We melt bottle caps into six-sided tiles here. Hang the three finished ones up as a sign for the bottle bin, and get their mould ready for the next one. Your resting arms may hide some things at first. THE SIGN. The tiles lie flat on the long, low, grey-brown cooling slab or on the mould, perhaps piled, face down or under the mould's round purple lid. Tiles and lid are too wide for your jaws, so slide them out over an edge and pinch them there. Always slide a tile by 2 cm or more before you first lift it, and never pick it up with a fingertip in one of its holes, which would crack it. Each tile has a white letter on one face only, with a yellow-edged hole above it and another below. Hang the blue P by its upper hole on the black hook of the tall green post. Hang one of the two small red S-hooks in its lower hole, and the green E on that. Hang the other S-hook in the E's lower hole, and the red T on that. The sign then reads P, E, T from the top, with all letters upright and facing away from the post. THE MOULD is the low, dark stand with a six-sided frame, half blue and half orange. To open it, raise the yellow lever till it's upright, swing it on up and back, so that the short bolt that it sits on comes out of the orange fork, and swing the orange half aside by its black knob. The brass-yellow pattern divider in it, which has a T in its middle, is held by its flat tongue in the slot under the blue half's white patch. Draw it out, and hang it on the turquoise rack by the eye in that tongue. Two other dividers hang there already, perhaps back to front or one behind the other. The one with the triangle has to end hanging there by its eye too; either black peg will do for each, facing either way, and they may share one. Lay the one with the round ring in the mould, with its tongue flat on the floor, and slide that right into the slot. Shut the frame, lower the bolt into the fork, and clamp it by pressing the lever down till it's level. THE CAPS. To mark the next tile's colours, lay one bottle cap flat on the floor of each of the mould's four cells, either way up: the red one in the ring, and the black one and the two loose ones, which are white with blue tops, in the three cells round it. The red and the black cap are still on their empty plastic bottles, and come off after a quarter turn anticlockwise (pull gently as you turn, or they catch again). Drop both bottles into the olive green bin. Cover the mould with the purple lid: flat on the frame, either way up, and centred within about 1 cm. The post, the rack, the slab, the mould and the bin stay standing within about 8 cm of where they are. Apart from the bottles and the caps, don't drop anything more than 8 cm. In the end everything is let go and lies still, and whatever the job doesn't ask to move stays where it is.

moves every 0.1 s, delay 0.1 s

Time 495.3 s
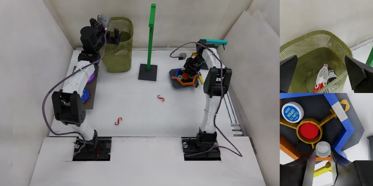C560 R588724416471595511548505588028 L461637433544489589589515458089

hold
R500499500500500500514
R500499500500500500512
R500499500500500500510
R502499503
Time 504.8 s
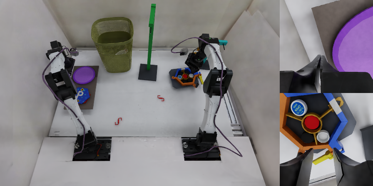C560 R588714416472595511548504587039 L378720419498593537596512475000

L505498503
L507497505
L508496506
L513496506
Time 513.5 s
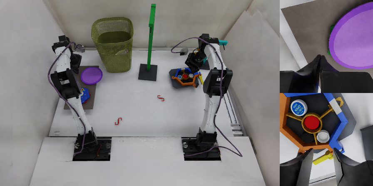C560 R588714416472595511548504587039 L392714417503596528598503479000

L486504500502500501500
L486503503503500502500
L485497508505500503500
L485497510506500503500
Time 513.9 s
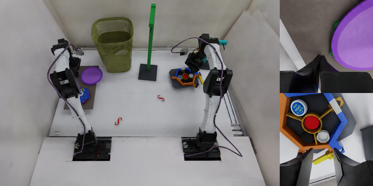C560 R588714416472595511548504587039 L391719414505597524598499480000

L485499509506500503500
L485502508506500503500
L485502508505500503500
L485497510506500504500
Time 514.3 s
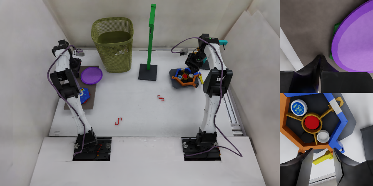C560 R588714416472595511548504587039 L391721414506597523598499480000

L485496510506500504500
L484496510506500504500
L484496509506500504500
L484496509506500504500
L484496510506500504500
L486496510506501504500
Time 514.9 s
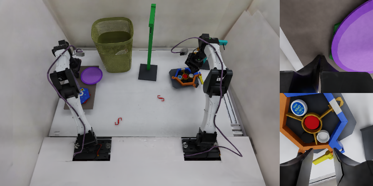C560 R588714416472595511548504587039 L391721414506597524598499480000

L487496510506501504500
L488496509505500503500
L490496506504500503500
L491496506503500503500
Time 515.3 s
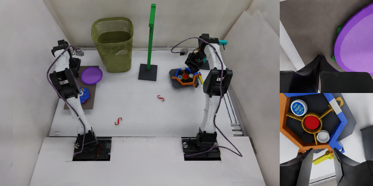C560 R588714416472595511548504587039 L389721417504596528598501480000

L495497500
L499498497
L501498496
L502498497
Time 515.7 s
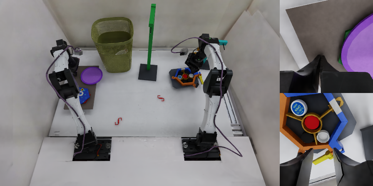C560 R588714416472595511548504587039 L387720418503595530598504480000

L502498497
L502498497
L501498498
L500497500
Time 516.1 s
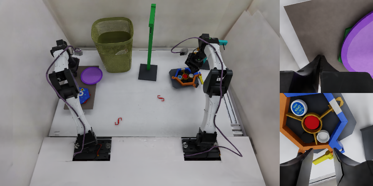C560 R588714416472595511548504587039 L388720417503596528598503480000

L500497501
L500498501
hold
L500502500
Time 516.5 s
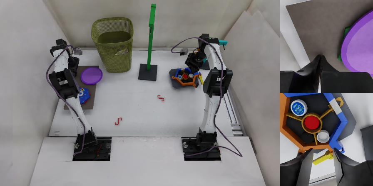C560 R588714416472595511548504587039 L387719417503596529598503480000

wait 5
L503503500
L505503499
L507504499
L508505499
L511503500
L513499502
